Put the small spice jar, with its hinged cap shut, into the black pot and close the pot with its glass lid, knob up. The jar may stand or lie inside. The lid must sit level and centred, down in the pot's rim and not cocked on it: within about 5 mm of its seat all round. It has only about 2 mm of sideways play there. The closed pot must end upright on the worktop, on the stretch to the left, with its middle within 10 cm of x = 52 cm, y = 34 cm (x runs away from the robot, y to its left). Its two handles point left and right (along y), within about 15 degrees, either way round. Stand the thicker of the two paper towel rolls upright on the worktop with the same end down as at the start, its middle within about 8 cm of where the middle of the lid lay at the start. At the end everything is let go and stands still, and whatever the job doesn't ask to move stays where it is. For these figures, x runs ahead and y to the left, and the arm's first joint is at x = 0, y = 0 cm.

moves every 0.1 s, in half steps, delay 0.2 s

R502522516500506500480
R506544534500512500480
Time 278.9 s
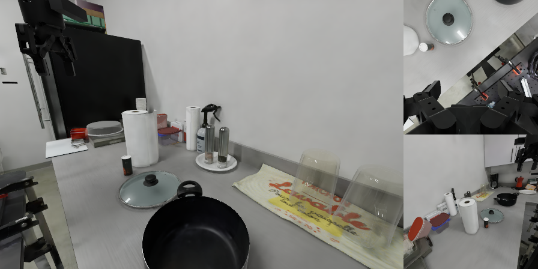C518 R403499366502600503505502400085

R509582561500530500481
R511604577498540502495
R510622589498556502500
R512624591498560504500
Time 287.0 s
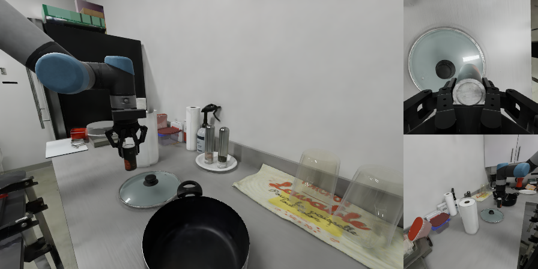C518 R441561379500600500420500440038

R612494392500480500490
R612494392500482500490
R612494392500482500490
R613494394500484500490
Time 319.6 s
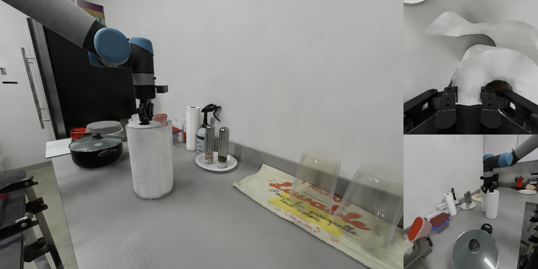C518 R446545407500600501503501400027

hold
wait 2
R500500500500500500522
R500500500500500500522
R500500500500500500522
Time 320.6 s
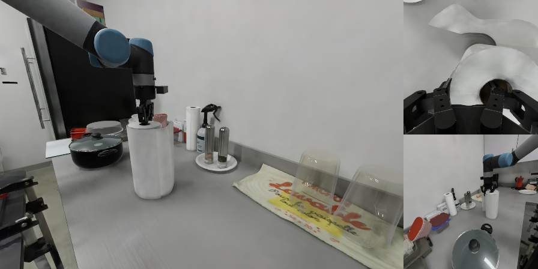C518 R446545407500600500503500400049

R500456500
R498424502
R496406502
R478400503
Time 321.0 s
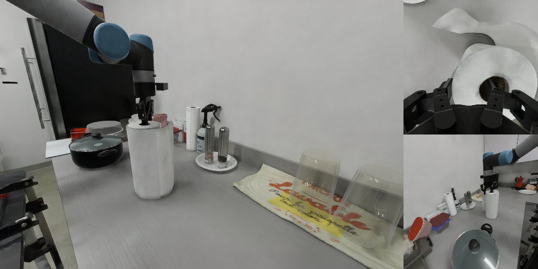C518 R446539407499600500503500400049

R462406502
R454430501
R458450501
R474476501
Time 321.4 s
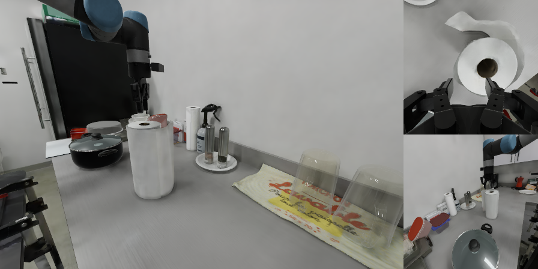C518 R440523407499600500503500400049

R488488501
R498496500
R498496500
hold
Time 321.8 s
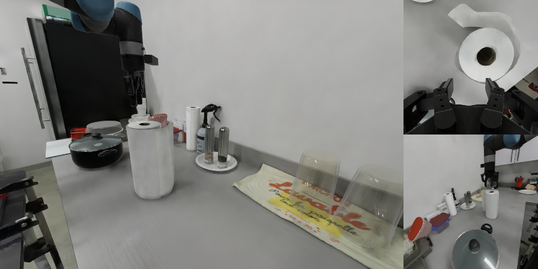C518 R437521407500600500503500400049

hold
hold
hold
hold
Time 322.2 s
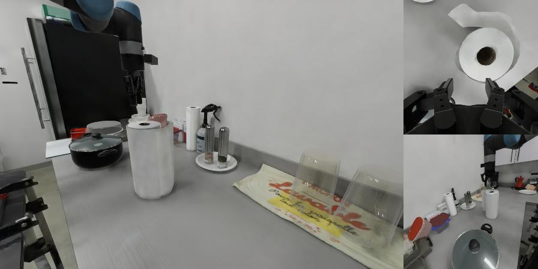C518 R437520407500600500503500400049

hold
hold
hold
hold
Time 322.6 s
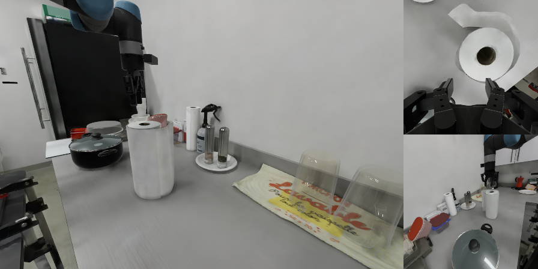C518 R437520407500600500503500400049

hold
hold
hold
hold
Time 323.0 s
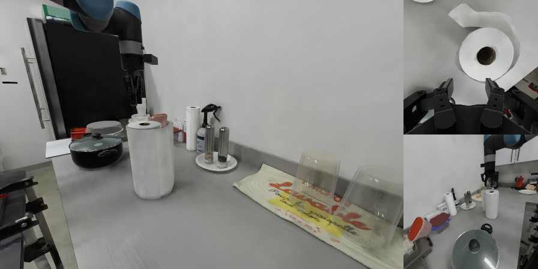C518 R437520407500600500503500400049

done
